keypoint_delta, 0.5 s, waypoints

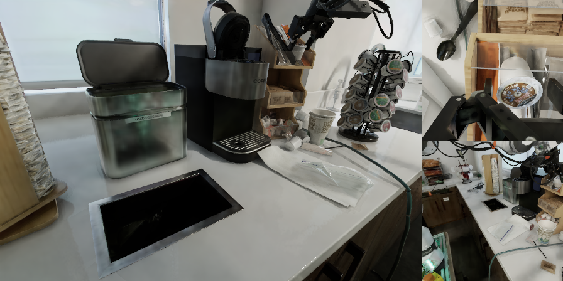R 300 -5 769, -14 85 51, -94 5 -34, 67. Camera 329, 2 42 91, 100 -4 0

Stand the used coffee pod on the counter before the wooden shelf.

R499497500467499491541496519
